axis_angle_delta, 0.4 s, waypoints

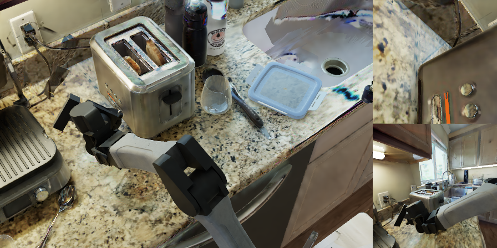R 607 -4 49, 83 -47 -32, -6 -63 78, 0. Camera -186 355 1025, 51 -38 -77, -60 -80 0

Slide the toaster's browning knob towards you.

position: -4.2 2.7 2.8; rotation: 0.94 0.29 -0.19 5.9
